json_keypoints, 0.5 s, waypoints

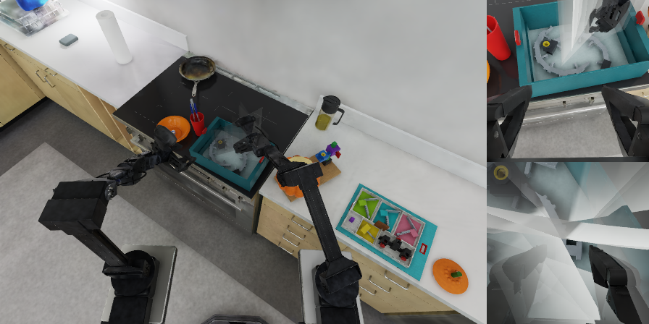R 587 -11 69, 45 24 -86, 46 -89 0, 46. L 427 208 250, 61 -51 -60, -64 -77 0, 78. Camera -99 -23 1082, 51 2 -86, 5 -100 1
{"right": {"points": [532.9, -39.3, 171.7, 572.4, 18.3, 68.7, 602.5, -39.9, 68.6]}, "left": {"points": [353.3, 269.3, 322.2, 395.7, 170.1, 250.5, 458.2, 245.3, 250.1]}}

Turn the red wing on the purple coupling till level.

{"right": {"points": [533.7, -82.9, 248.7, 573.4, -28.3, 143.0, 594.8, -97.8, 140.2]}, "left": {"points": [353.4, 269.0, 322.4, 395.7, 169.9, 250.5, 458.3, 245.3, 250.1]}}
